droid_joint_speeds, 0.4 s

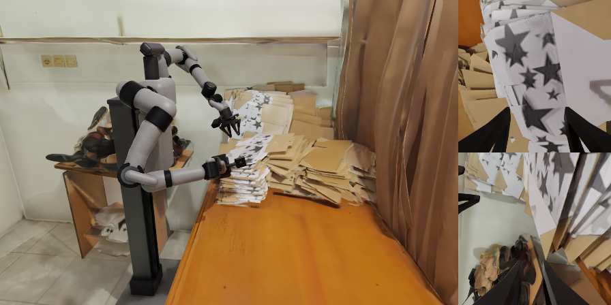R joints 22 38 -8 -133 82 64 -16, 285 17 184, 10 98 -17, 27 -19 -94, 19. L joints -97 78 -112 -136 -13 23 -37, 318 163 277, 39 -10 -92, -77 50 -38, 50. Camera 406 -1202 681, -8 94 -34, 100 8 0

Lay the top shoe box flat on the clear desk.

[-0.01, -0.09, -0.21, 0.01, 0.12, 0.07, 0.28, 0.79, -0.02, -0.01, -0.01, 0.01, 0.01, 0.00, 0.01, 0.44]
